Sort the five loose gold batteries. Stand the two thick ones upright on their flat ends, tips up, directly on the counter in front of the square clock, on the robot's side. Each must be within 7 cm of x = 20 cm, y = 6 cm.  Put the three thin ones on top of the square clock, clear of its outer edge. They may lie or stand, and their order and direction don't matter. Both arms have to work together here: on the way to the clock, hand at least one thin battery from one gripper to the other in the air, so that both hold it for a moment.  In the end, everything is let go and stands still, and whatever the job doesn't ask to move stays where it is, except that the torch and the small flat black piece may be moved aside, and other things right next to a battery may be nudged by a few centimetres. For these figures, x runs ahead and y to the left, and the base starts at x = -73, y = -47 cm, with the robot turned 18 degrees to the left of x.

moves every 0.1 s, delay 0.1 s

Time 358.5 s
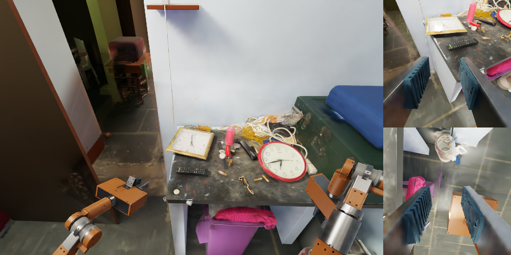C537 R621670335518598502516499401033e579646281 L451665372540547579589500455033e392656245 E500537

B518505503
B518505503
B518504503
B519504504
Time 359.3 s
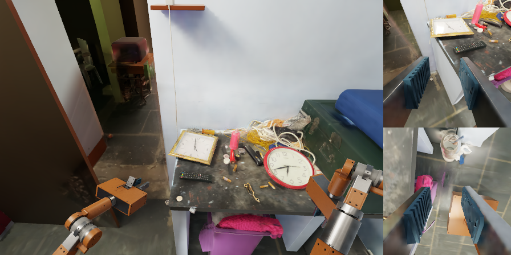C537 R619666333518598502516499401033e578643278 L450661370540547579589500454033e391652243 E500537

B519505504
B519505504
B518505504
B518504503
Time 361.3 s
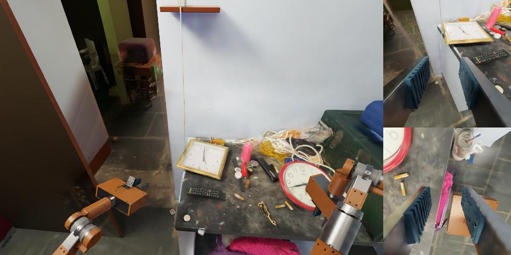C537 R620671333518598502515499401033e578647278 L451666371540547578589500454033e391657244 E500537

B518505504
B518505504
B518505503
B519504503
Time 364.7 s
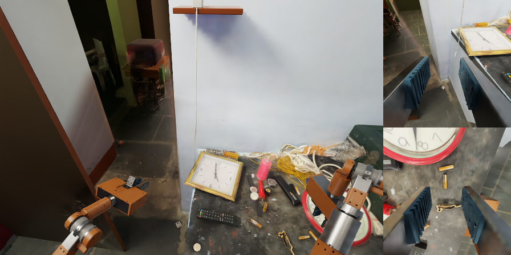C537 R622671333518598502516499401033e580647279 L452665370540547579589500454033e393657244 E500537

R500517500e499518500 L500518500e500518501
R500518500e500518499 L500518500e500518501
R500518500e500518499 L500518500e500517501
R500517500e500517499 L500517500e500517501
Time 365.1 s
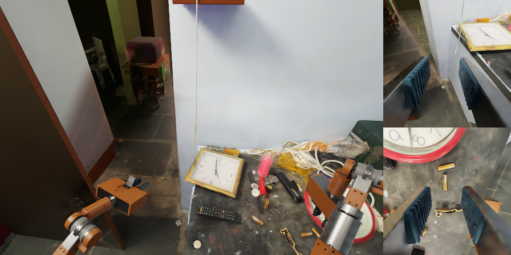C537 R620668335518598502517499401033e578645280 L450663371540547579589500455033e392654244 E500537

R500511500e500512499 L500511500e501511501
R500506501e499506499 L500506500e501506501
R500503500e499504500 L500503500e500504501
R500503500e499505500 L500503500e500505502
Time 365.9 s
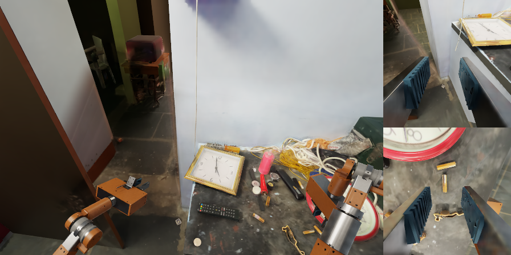C536 R618672339518598502516499401033e576648284 L448667375540547579589500455033e389658248 E500537

R500503500e500505500 L500503500e501505501
R500503500e500506501 L500503500e501506502
R500503500e499505500 L500503500e500505501
R500503500e499504500 L500503500e500504501
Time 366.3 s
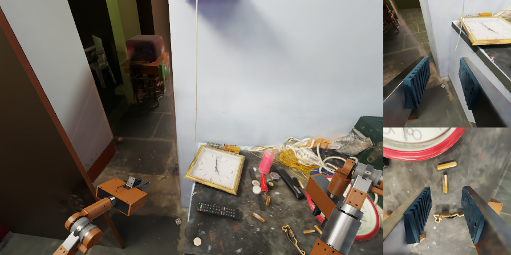C536 R618672339518598502516499401033e576648284 L448667375540547579589500455033e389658248 E500537

R500503500e499505500 L500503500e500505502
R500503499e500505501 L500503500e500506502
R500503500e500505499 L501503500e500504501
R500502500e499503499 L500502500e500503501
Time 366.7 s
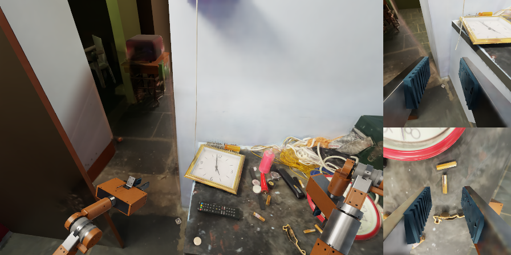C537 R618669333518598502516499401033e576645278 L449664370540547578589500454033e389655244 E500537

R500502500e499503500 Le500503501
Re499503500 Le500503502
Re499503500 Le500503502
Re500503501 Le500503502
Re500503500 Le500503502
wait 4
R496507501
R492514502501499499500
R491520500
R493525499
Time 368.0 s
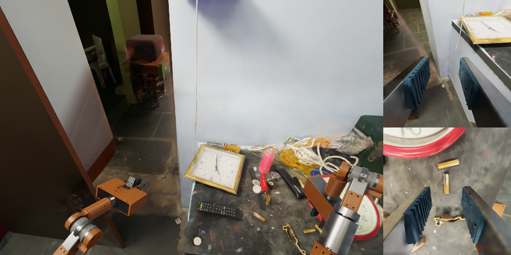C537 R617672333519598503516500401033e575646275 L449664370540547578589500454033e389655244 E500537

R497524500
R500521500
R501515499
R501509499
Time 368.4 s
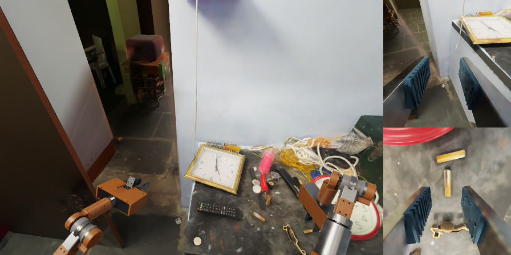C537 R616681334519598503517500401033e572648271 L449664370540547578589500454033e389655244 E500537

R500504500
hold
hold
hold
R502505500500499500491
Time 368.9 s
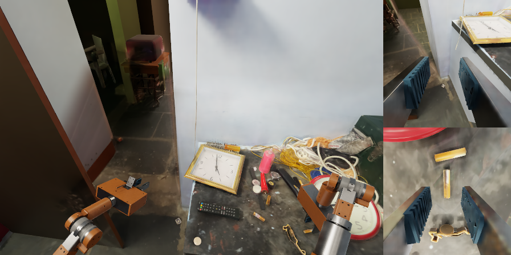C537 R616683334519598503516500401033e572648269 L449664370540547578589500454033e389655244 E500537

R504509500500499500491
R505514500
R505519500
R503518499
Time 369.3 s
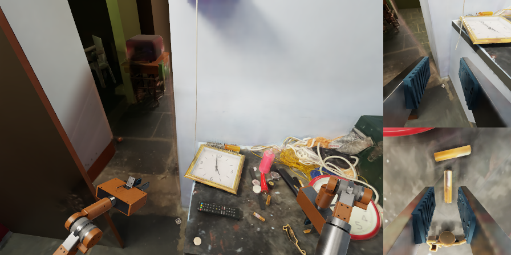C537 R617688334519598504518500402025e573649268 L449664370540547578589500454033e389655244 E500537

R502515499
R502509500
R501505499
R500502500500500500482
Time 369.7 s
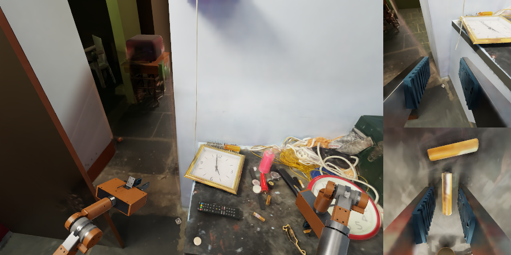C537 R618693334519598503518500402024e573649266 L449664370540547578589500454033e389655244 E500537

R500501500500500500482
R500501500500500500492
hold
hold
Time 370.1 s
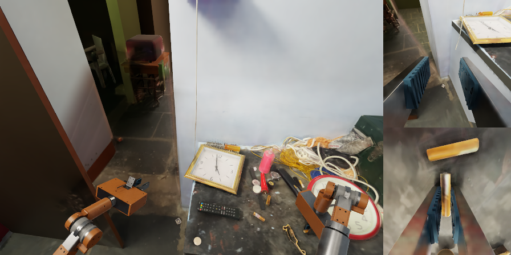C537 R618693334519598503518500402009e573649266 L449664370540547578589500454033e389655244 E500537

hold
R497496501
R494492503
R489486507
R484481510500498500500
R474480518500491500500
R466481524500485500500
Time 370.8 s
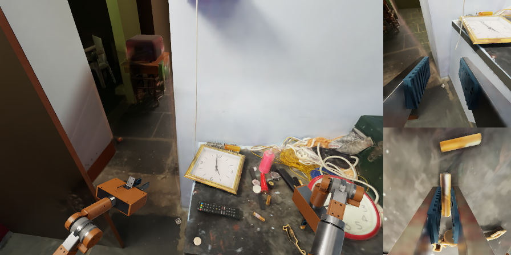C537 R613687337519598503520499402009e571648270 L449664370540547578589500454033e389655244 E500537

R456482530500479500500
R450484534500474500500
R448484537501472501500
R448484538500472501500
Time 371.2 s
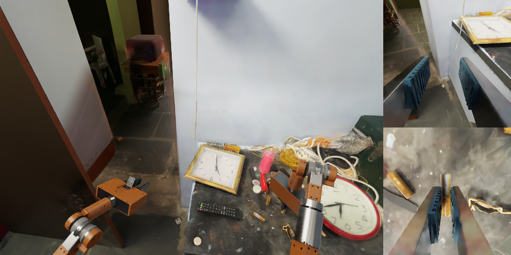C537 R593679351517598509552499415009e566643277 L449664370540547578589500454033e389655244 E500537

R447486537500471500500
R447488537501471500500
R447493537500472500500
R446495538500471500500
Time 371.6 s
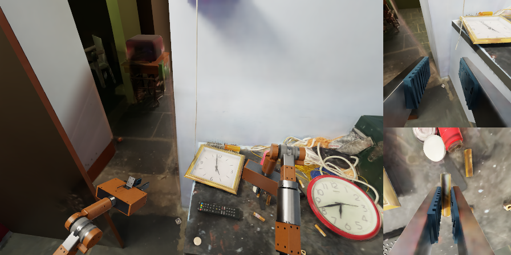C537 R570674367510598515584500446009e562637286 L449664370540547578589500454033e389655244 E500537

R446497537500471500500
R447499537500471500500
R449501535500472500500
R451503534500474500500
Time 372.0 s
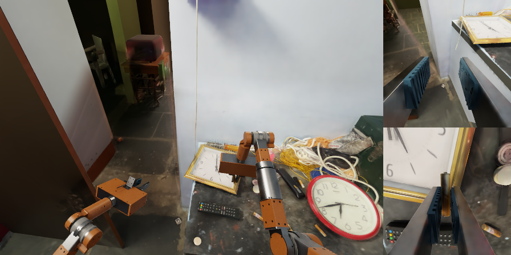C537 R546674383502598518599500488009e558627297 L449664370540547578589500454033e389655244 E500537

R462508526500480500500
R474513518500485499500
R488516509500492499500
R499518502
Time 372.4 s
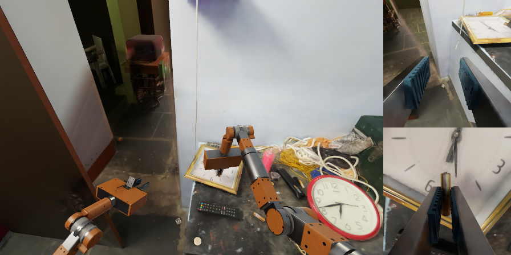C537 R532678394497598518599500516009e557616306 L449664370540547578589500454033e389655244 E500537

R501513500
R500506499
R500502500
hold
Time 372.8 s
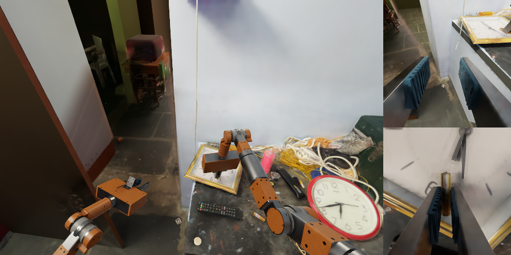C537 R530682394497598518598500517009e557616306 L449664370540547578589500454033e389655244 E500537

hold
hold
R500500500500500500523
R500500499500500500523
R499494499500500500514
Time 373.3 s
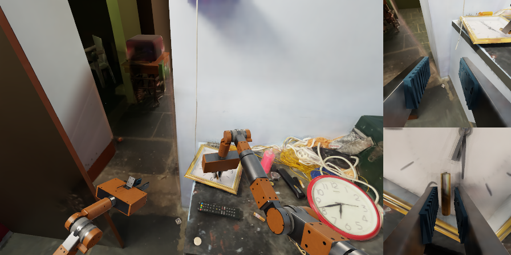C537 R531682394497598518598500517023e557616306 L449664370540547578589500454033e389655244 E500537

R498490499
R505486496
R513483491500499501500
R527486483500498500500
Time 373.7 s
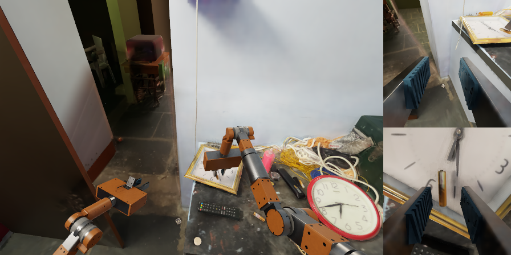C537 R532677393496598518598500517031e557618305 L449664370540547578589500454033e389655244 E500537

R538492475500498500500
R549498469500498500500
R556502465500497500500
R558503464500497500500
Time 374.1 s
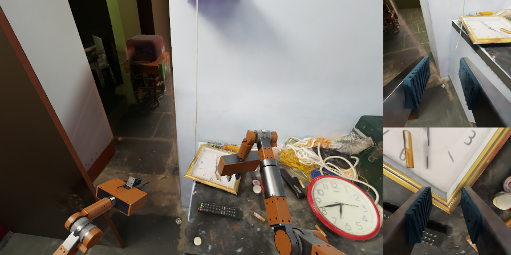C537 R550673381495598518598501522031e564630296 L449664370540547578589500454033e389655244 E500537

R559503464500498499500
R560504463500498499500
R559503463500497500500
R559503463500497500500
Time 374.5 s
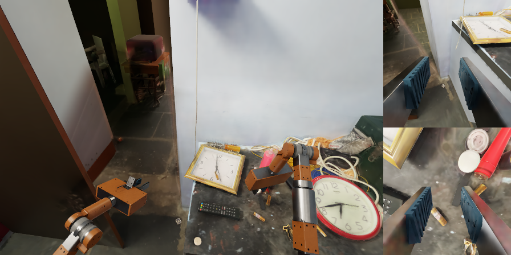C537 R575674365495598517596501526031e578641285 L449664370540547578589500454033e389655244 E500537

R560502464500498499500
R560502463500498499500
R559502463500497500500
R559503463500498500500
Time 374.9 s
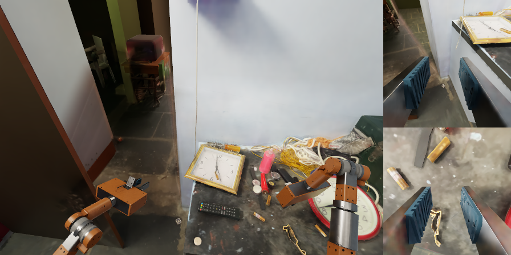C537 R600675350493598517595501531031e595648274 L449664370540547578589500454033e389655244 E500537

R560502463500498499500
R554505466500497499500e542503469
R549508471e538501470
R535513479499499499500
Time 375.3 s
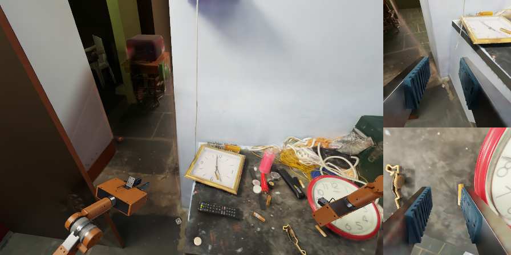C537 R623676335493598517594501535031e611650262 L449664370540547578589500454033e389655244 E500537

R521517488
R507516495
R499513499
R498507500
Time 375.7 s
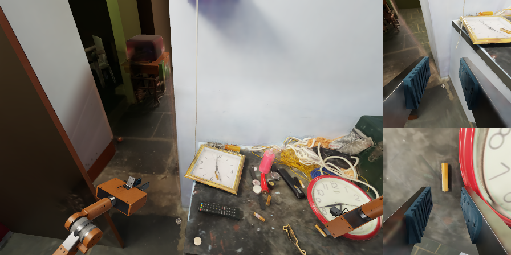C537 R631682330493598517594500535031e616650255 L449664370540547578589500454033e389655244 E500537

R499502499
hold
hold
R499504500500499500487
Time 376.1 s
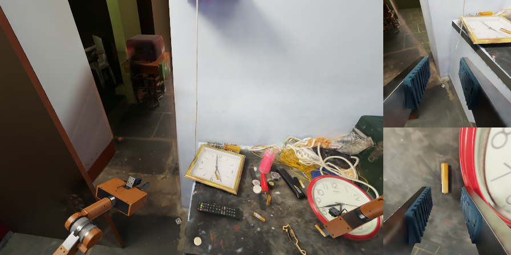C537 R631683330493598517594500535031e616651254 L449664370540547578589500454033e389655244 E500537

R498508500500499500487
R497515500500500500494
R496520501
R497518501
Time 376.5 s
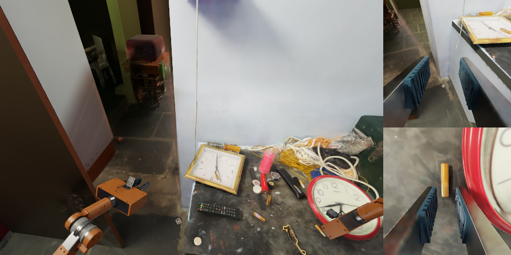C537 R631687331494598517593500536019e615651253 L449664370540547578589500454033e389655244 E500537

R498515501
R498509500
R499505500
R500503500500500500488
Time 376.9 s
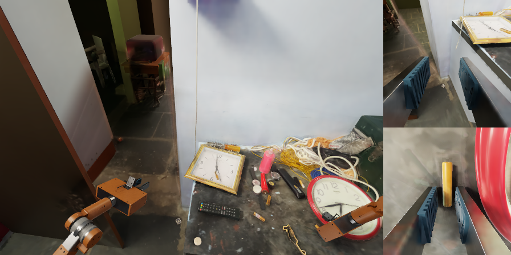C537 R630693331493598517593500536019e613652251 L449664370540547578589500454033e389655244 E500537

R500501499500500500488
hold
hold
hold
